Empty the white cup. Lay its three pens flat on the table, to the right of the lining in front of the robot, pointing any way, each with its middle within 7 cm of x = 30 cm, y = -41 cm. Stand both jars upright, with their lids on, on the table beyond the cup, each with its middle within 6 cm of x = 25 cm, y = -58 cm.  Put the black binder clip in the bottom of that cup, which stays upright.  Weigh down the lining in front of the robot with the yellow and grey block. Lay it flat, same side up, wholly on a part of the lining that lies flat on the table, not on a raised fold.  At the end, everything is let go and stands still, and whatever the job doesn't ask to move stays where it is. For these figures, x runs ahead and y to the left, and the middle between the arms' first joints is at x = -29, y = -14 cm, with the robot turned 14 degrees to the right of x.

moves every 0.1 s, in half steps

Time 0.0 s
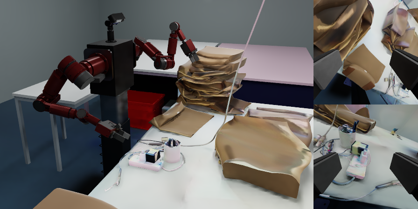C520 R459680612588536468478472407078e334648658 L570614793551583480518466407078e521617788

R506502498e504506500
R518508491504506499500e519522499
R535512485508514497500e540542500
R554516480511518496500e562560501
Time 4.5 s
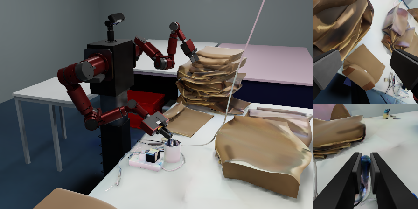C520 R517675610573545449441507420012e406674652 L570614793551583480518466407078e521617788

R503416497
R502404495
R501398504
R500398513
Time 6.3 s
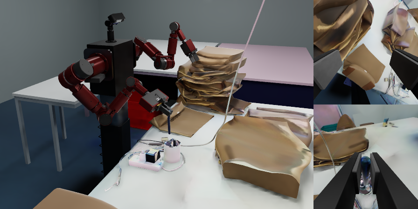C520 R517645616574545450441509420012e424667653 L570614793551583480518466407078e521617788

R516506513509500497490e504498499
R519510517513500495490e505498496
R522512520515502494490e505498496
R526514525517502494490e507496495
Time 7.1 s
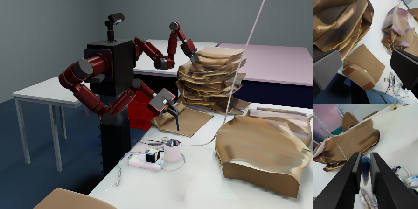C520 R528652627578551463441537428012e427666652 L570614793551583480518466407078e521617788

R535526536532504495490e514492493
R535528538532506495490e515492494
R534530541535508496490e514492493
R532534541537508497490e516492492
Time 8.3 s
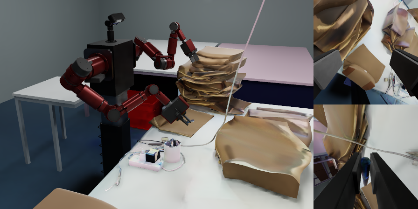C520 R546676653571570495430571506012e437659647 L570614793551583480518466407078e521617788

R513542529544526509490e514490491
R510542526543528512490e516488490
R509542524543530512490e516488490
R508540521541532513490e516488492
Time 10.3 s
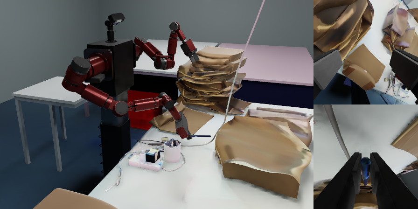C520 R549706665546585526503469595012e449648640 L570614793551583480518466407078e521617788

R499506498508512505490e504496499
R501504497506510504490e502498499
R499502498503506503490e502498499
Re500500500
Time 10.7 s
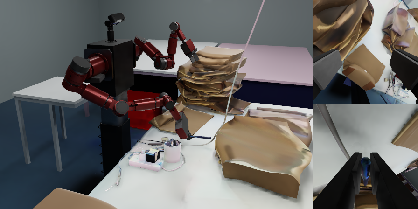C520 R549706665545585526510466593012e450647640 L570614793551583480518466407078e521617788

hold
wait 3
R500512500
R502520499
R500522500
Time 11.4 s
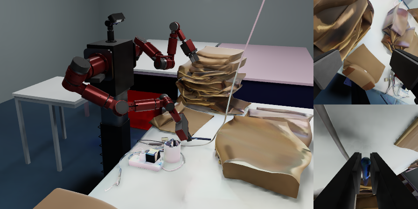C520 R549709665545585526510466593012e450647641 L570614793551583480518466407078e521617788

R500522500
R500516500
R498512501
R498506501502500499514
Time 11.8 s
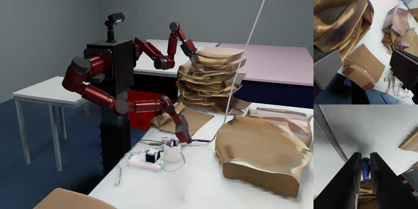C520 R549712665545585527510465593015e450647642 L570614793551583480518466407078e521617788

R500502500502500499509
hold
hold
hold
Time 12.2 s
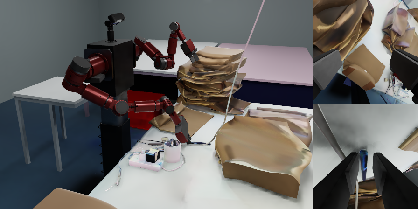C520 R549712665546585527510465593022e449648641 L570614793551583480518466407078e521617788

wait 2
R500476500
R499452498
R494436485500496494506
R490428472498492488506
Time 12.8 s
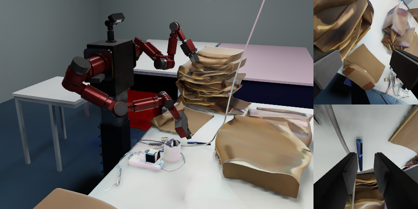C520 R548701664547584528507465593026e448649637 L570614793551583480518466407078e521617788

R482422458498488484500
R479416450499486481500
R478414446499486481500
R478412446499484479500
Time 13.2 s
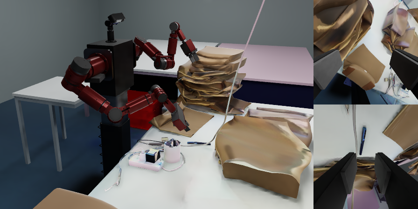C520 R544685655554578532493466594027e443652627 L570614793551583480518466407078e521617788

R478412446499486479500
R478412446498486482500
R482424456498488484500
R485436461499490485500
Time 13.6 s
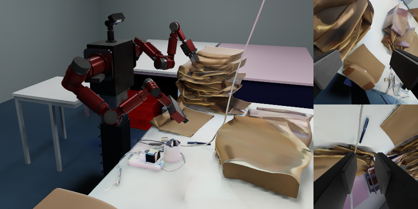C520 R539666645561569539477469592027e439652617 L570614793551583480518466407078e521617788

R492466477499496492500
R499490492
hold
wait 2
R500502496e502498499
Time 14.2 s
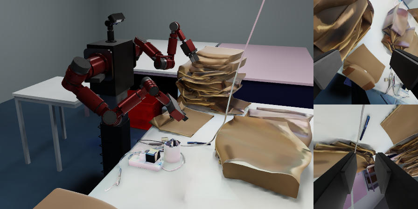C520 R539663643562568539475470592027e438651615 L570614793551583480518466407078e521617788

R499502485499496498500e499500498
R497500474499494496500e497504499
R494500462498494494500e496506500
R491504452499490492500e493508498
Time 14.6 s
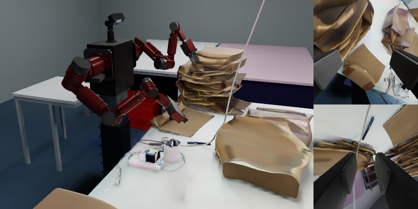C520 R538663636562566541469472591027e437652615 L570614793551583480518466407078e521617788

R487506447499488492500e491510499
R483508442500488489500e491510499
R481512443501486487500e487514500
R477516444501486485500e487514500
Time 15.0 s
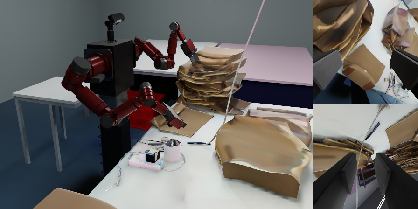C520 R535665626563562547459476588027e436654615 L570614793551583480518466407078e521617788

R474516448500486483500e487514500
R472518453500486483500e488514502
R472518459501486480500e489514504
R474518465501488480500e489512504
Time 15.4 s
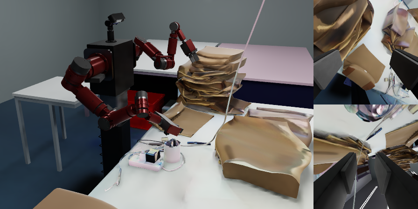C520 R528669615566552555445484582027e433658615 L570614793551583480518466407078e521617788

R474516471502490482500e491512503
R477514477502492482500e492510503
R483512483501494485500e493508505
R487510488500494489500e496506501
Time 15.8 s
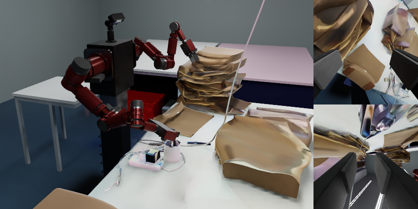C520 R524672611568544559438491578027e431660616 L570614793551583480518466407078e521617788

R491504493502496493500e498502501
R497500497e498502501
hold
hold
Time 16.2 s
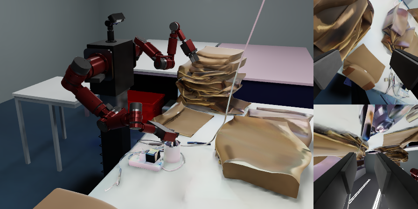C520 R523672610568542560437491577027e431660616 L570614793551583480518466407078e521617788

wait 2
R501510502
R503520503498502501500
R501526504
R502526506
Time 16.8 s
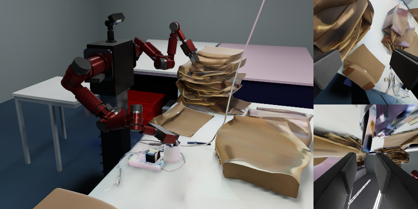C520 R524676610569542559438492578027e430661617 L570614793551583480518466407078e521617788

R502524506
R502524506
R501524504
R501524504
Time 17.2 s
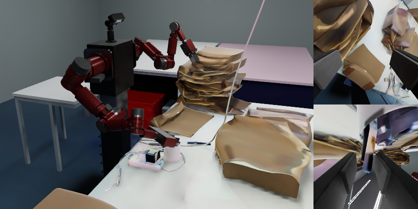C520 R524681611569542559438492578027e430662618 L570614793551583480518466407078e521617788

R502524506
R502524506
R501518504
R499512503
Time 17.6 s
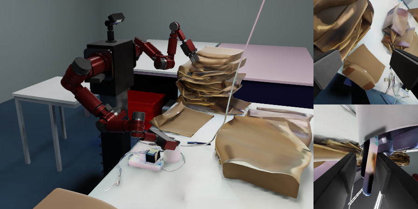C520 R524685612569542559438492578027e429662618 L570614793551583480518466407078e521617788

R499506503500500500473
R501502502500500500473
R500500500500500500486
R500500500500500500486
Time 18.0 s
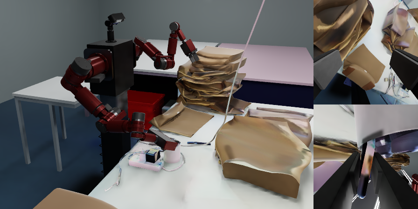C520 R524686612569542559438492578016e429662618 L570614793551583480518466407078e521617788

R500500500500500500486
R499476496
R497450492
R498434490
R496430489
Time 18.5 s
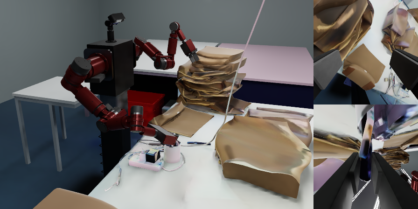C520 R524677611568542559438491578016e430661617 L570614793551583480518466407078e521617788

R495414487
R494398485
R506394498495496498490
R516396513490494497490
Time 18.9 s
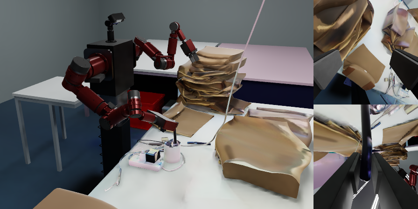C520 R523655610567544560436493577016e436655613 L570614793551583480518466407078e521617788

R531404538487490494490
R542414555485486493490
R536428553485486495490
R529438545488488496490e529460492
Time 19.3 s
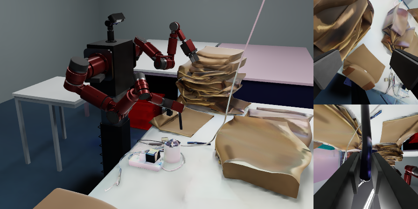C520 R530639620563547561429503571016e445646613 L570614793551583480518466407078e521617788

R517466524495494498490e508478488
R503492503
hold
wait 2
R503504501497500499490e500500500
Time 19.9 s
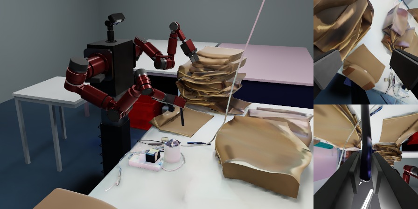C520 R532636622563548561428505570016e446643612 L570614793551583480518466407078e521617788

R507512508491496499490e501500502
R513522517482492496490e501498504
R520532525474488493490e502500506
R524544532468482493490e503498508
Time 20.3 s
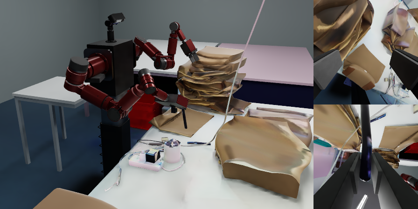C520 R535642626561555558424519562016e446643613 L570614793551583480518466407078e521617788

R526556537461478493490e505496509
R528564541453474489490e504498511
R529574543449470489490e506498515
R527582543445464488490e506498517
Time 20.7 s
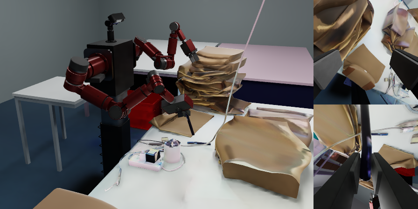C520 R541654633556567549417540539016e447643615 L570614793551583480518466407078e521617788

R524586542442460487490e507498519
R520590542440456488490e507498519
R516592539438452489490e508498521
R514592533436448489490e506498523
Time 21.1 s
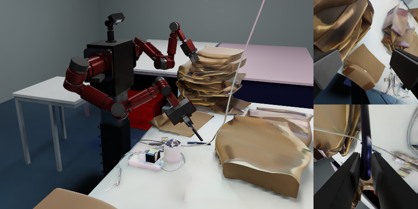C520 R547675642549582530419556480016e449642620 L570614793551583480518466407078e521617788

R512590532438446489490e507498525
R508586527439446490490e505500526
R506580521442444492490e505500526
R505572519444444493490e505500526
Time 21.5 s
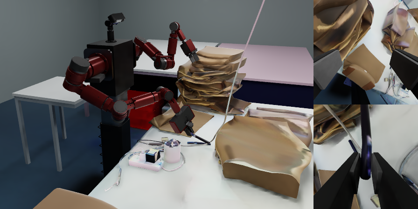C520 R549692647548587511444540428016e450642625 L570614793551583480518466407078e521617788

R502566518447448496490e505500524
R502558516452452496490e505502524
R502548512458456496490e501504521
R500540511465460498490e502504516
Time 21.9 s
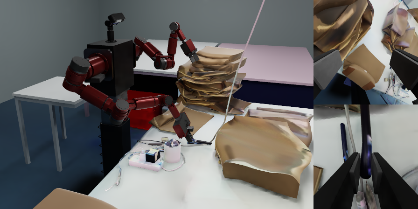C520 R550703650549587498475512404016e451643629 L570614793551583480518466407078e521617788

R501530508472468500490e500502513
R500522506480478499490e502502510
R500512504489488498490e500502504
R500504500496496500490e501500502
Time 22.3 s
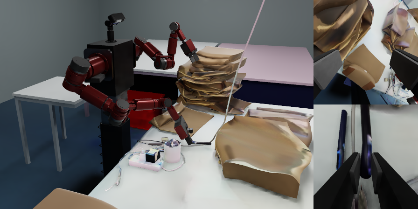C520 R550707651550586494488500401016e451643631 L570614793551583480518466407078e521617788

hold
hold
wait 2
R500510500
R498520501
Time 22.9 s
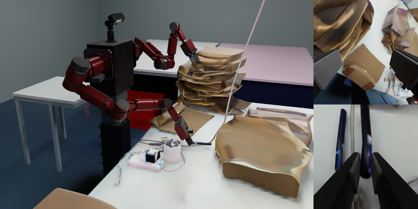C520 R550708651550586494489500401016e451643631 L570614793551583480518466407078e521617788

R498524501499498503490
R498522501
R501514502
R498512501
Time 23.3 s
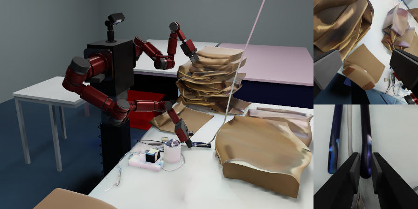C520 R550712651549587494490499401016e451644633 L570614793551583480518466407078e521617788

R498506501500500500514
R500502500500500500508
hold
hold
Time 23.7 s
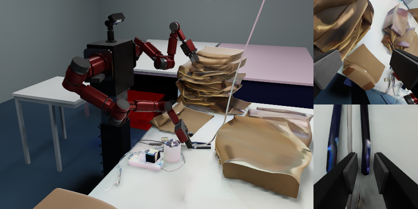C520 R550713651549587494490499401024e451644633 L570614793551583480518466407078e521617788

hold
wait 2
R500478500
R500456500
R495440487501506497500e494502479
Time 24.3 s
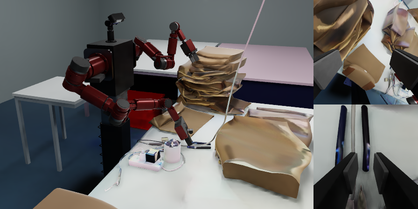C520 R549706651549587493489499401024e451643631 L570614793551583480518466407078e521617788

R489432476499512496500e491506476
R484440474501516497500
R485444471500516496500
R491468482499508498500
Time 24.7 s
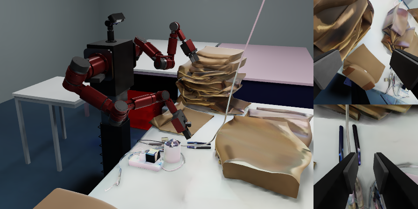C520 R546694646550586488479499402024e449643626 L570614793551583480518466407078e521617788

R499492496
hold
hold
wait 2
R499494492499506498500e500502500
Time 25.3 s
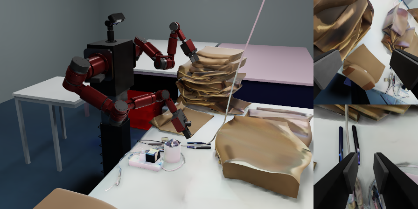C520 R546694645550586487478498402024e450643626 L570614793551583480518466407078e521617788

R498480471497518497500e501500502
R492464443495534498500e503500508
R486446422493550494500e505498513
R475434409492562490500e506498515
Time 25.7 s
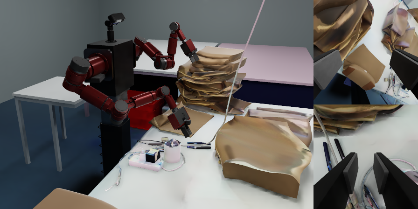C520 R543684630546583468449495414024e450643628 L570614793551583480518466407078e521617788

R460426402491570488500e506498515
R444424401493576486500e506498517
R431428410494576483500e506500515
R426436425496572482500e504500516
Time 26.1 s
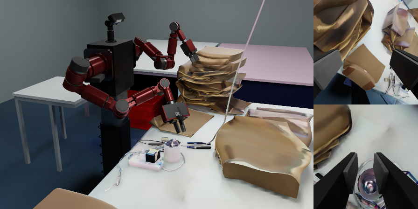C520 R530669609528576441410499456024e451643631 L570614793551583480518466407078e521617788

R428448443496564482500e505500513
R441462462495548487500e504500511
R465478479497528492500e503500508
R487494494501510497500e501500504
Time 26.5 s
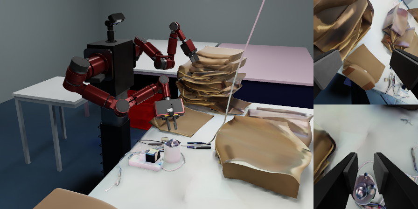C520 R519662602515572433401506484024e452643633 L570614793551583480518466407078e521617788

hold
hold
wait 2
R501510502
R501522504
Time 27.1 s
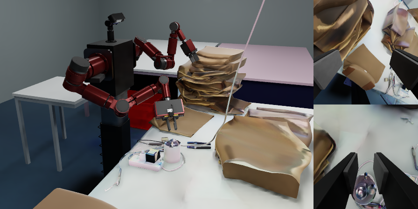C520 R519663602515573433401506485024e451643633 L570614793551583480518466407078e521617788

R500526506
R500526504
R500526504
R500528504
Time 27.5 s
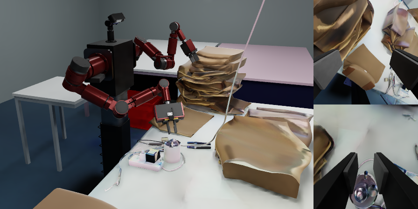C520 R520668603515573433401506485024e450646634 L570614793551583480518466407078e521617788

R500528506
R500526506
R500526504
R500526504
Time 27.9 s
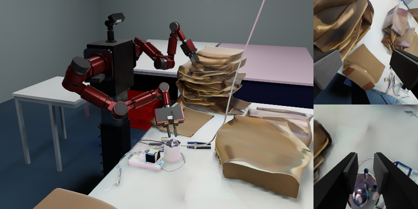C520 R520673604515573433401506485024e449647635 L570614793551583480518466407078e521617788

R500526504
R500526506
R500528506
R500528506
